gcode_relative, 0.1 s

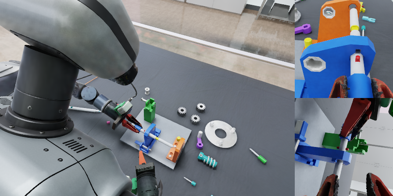R 186 -77 155, 72 62 -32, 24 20 95, 21. L 293 13 107, -3 -96 -27, -100 1 7, 18. Camera 4 -197 696, 57 33 -76, 50 -87 0

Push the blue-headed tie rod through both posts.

T1 G91 G1 X0.0 Y0.0 Z0.0 A0.0 B0.0 C0.0 S20.5
T2 G91 G1 X0.2 Y-1.9 Z-0.1 A0.1 B0.4 C0.0 S0.0
